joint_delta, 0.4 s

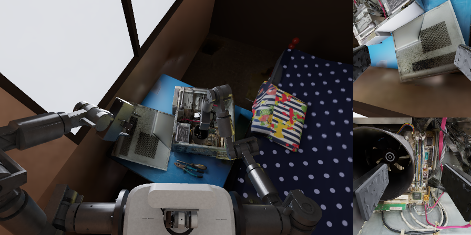R joints 152 -101 -102 -64 7 126 -64, 515 -147 186, 0 0 -100, 99 -11 0, 58. L joints 111 -93 57 112 1 27 92, 380 210 453, 24 -31 -92, -79 49 -37, 94. Camera 7 20 1339, 42 -1 -91, 1 -100 2

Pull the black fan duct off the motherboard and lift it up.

R480504494504500472498481
